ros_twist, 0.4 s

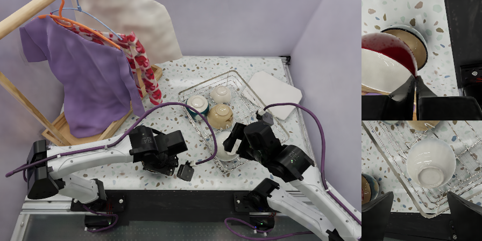R 164 -199 183, 68 18 -71, -14 -92 -37, 84. L 106 82 155, 10 -16 -98, -94 31 -14, 4. Camera -164 0 952, 48 0 -87, 0 -100 0

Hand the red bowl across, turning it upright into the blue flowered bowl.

right_twist: {linear: {x: -0.001, y: 0.000, z: -0.002}, angular: {x: 0.01, y: 0.00, z: 0.00}}
right_gripper: {position: 0.085}
left_twist: {linear: {x: 0.001, y: 0.000, z: -0.004}, angular: {x: 0.00, y: 0.00, z: -0.01}}
left_gripper: {position: 0.000}
